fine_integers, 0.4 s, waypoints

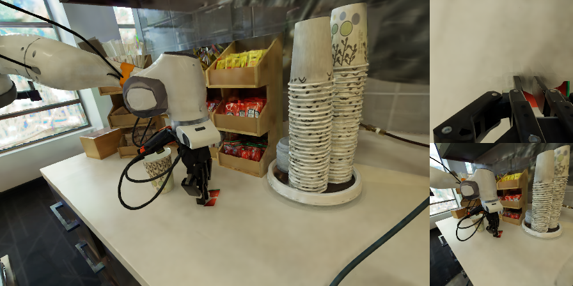R 490 -165 7, -2 0 -100, 92 39 -2, 19. Camera 202 -516 338, 66 64 -38, 66 -74 -12
48960,-16549,682,-17294,-26036,216,1928

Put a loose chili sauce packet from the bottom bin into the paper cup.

43734,-18178,120,-19161,-24857,-1,1893
